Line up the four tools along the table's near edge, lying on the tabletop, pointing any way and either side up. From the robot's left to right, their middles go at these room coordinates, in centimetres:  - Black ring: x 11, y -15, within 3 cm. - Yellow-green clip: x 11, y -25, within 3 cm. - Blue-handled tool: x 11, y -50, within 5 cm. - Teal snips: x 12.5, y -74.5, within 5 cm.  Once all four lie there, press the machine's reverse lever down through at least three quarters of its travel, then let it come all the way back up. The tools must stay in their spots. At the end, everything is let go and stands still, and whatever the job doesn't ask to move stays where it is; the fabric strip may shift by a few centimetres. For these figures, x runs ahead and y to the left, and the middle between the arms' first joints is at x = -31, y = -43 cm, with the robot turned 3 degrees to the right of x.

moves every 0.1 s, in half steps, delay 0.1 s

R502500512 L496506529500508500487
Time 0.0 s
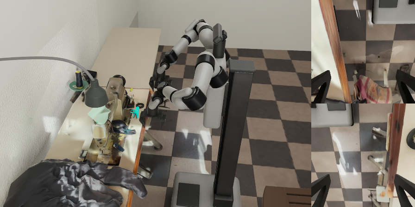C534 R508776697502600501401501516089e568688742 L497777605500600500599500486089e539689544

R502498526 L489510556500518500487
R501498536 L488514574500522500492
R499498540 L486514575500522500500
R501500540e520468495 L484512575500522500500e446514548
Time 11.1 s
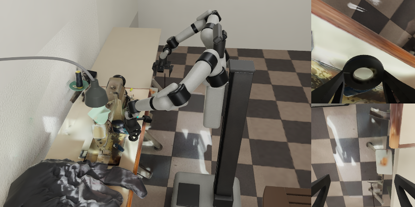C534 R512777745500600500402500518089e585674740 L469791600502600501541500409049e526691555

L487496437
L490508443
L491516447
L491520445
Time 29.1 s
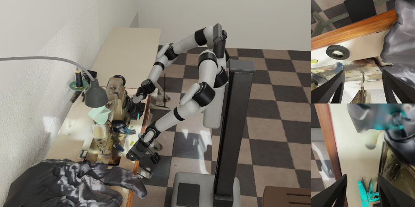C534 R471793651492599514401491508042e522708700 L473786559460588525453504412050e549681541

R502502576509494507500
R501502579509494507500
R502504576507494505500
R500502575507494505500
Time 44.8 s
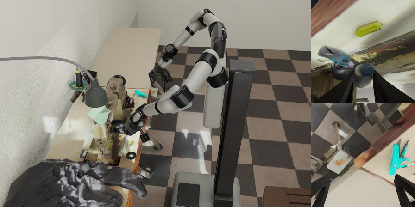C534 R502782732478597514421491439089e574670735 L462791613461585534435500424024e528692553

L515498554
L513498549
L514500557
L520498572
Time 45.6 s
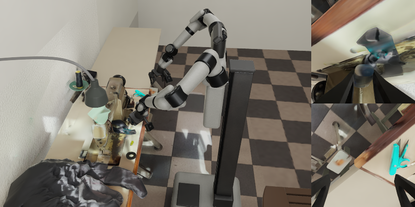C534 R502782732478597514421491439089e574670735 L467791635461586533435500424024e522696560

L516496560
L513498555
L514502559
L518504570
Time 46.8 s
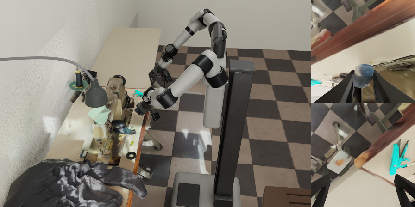C534 R502782732478597514421491439089e574670735 L476796664463586535434502425024e514707574

L499522504e496506515
L499516506e496504515
L499512504
L495506505
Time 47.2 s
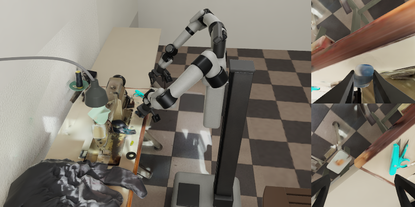C534 R502782732478597514421491439089e574670735 L476800664463586534434501425024e513709576

L494506503
L496508503
L496510501
L498510502
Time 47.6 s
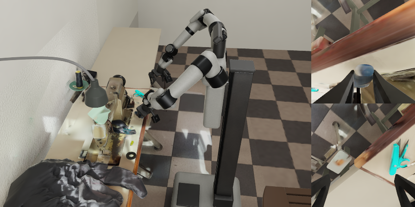C534 R502782732478597514421491439089e574670735 L475801664462586534435501424024e513710577

L500506502500502502520
L500502502500502502520
L500500500500502500518
hold
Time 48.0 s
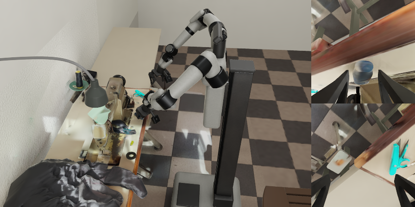C534 R502782732478597514421491439089e574670735 L476802665462586534435501424042e513711577

hold
hold
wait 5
L494476499500496500500
L490450497500492498500
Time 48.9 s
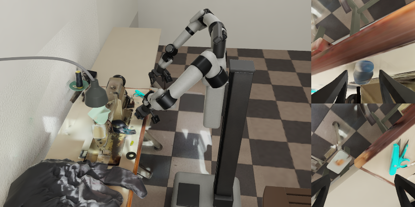C534 R502782732478597514421491439089e574670735 L475802665462586534434501425042e513709577

L473434494497478496460
L453430484496466497460
L451440478496462497471
L455446482496464497491
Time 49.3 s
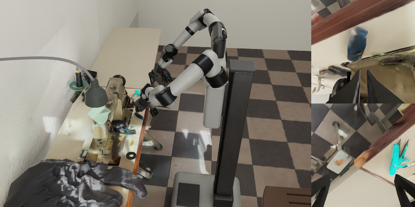C534 R502782732478597514421491439089e574670735 L469790664459588526450502414000e512705576

L455452482498462498500
L453450484498462498500
L453454484498462500500
L453454484498462502500
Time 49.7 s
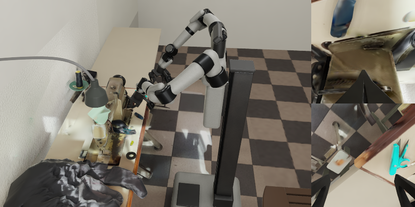C534 R502782732478597514421491439089e574670735 L461781660456589513473501404000e512702576

L462462487500466502500
L468470488500472500500
L483482494500484500500
L492490497
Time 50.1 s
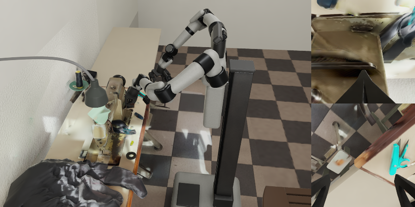C534 R502782732478597514421491439089e574670735 L455776658454588505490501400000e511701577

L498496498
L500496498
L500496498
L500496498
L498496498
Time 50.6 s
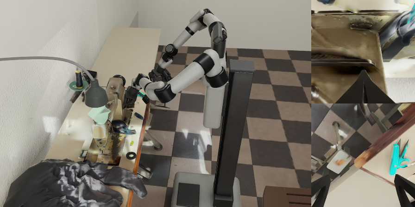C534 R502782732478597514421491439089e574670735 L455776658454589505491500400000e511701577

L498496498
hold
hold
hold
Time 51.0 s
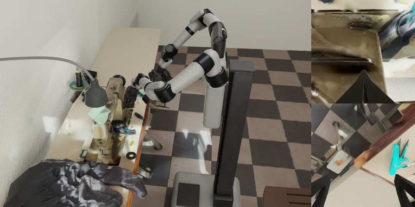C534 R502782732478597514421491439089e574670735 L454775658454588504492501400000e511702577

L498512502
L499524504
L501534504
L504538503
L506530503
L505526505
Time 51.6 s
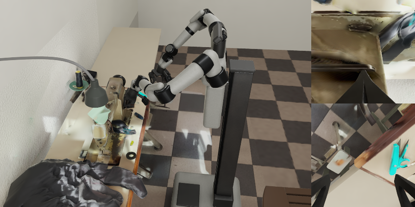C534 R502782732478597514421491439089e574670735 L454779658453588503493500400000e511704578

L507528507
L509530507
L509528507
L509526507
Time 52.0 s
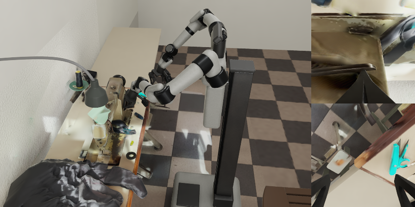C534 R502782732478597514421491439089e574670735 L453782658453588503493500400000e511705579

L509524507
L509524507
L509524509
L509522507
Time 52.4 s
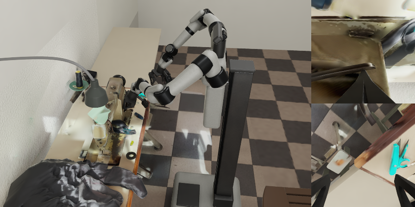C534 R502782732478597514421491439089e574670735 L453784658453588503493500400000e511706580

L509516507
L511514505
L511514507
L511512507
L511512505
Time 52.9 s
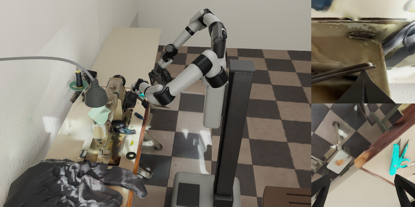C534 R502782732478597514421491439089e574670735 L453785659453588503493500400000e511707580

L509510505
L509508505
L506506503
L506504503
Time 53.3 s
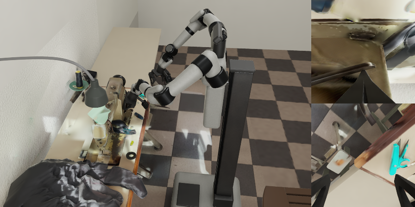C534 R502782732478597514421491439089e574670735 L453785659452588504493500400000e511707580

L504504503
L502502502
L504502501
hold
